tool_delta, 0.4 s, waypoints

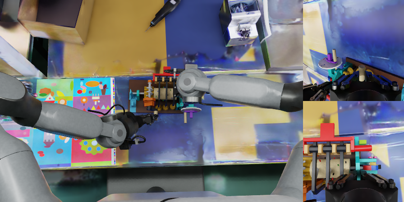R 127 1051 314, -1 98 18, 100 1 -2, 10. L 17 1050 223, 54 78 33, -82 57 1, 16. Camera 1135, 0 96 26, 100 0 0

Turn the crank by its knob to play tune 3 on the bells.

R500500500500500500490 L493483480500500500484
